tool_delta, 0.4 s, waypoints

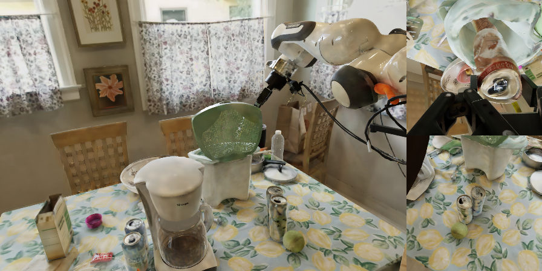R 195 308 1050, -61 79 -8, -25 -29 -92, 55. Camera 679, -2 36 93, 100 6 0

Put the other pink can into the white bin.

R523498636497527451499
